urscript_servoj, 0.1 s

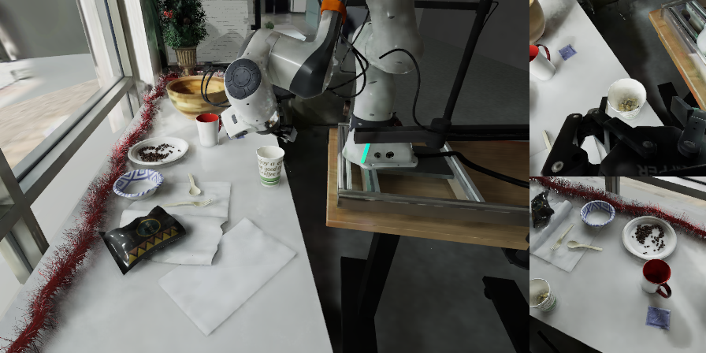R joints 20 6 29 -142 -32 103 -4, 281 144 205, -3 -74 -67, -97 19 -16, 88. Camera 156 944 596, 15 -82 -55, -98 -18 0
servoj([0.3420, 0.1066, 0.4988, -2.4719, -0.5531, 1.7934, -0.0671])
rq_move(0)

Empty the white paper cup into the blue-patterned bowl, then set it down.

servoj([0.4319, 0.3810, 0.5065, -2.3699, -0.7534, 1.6861, -0.0949])
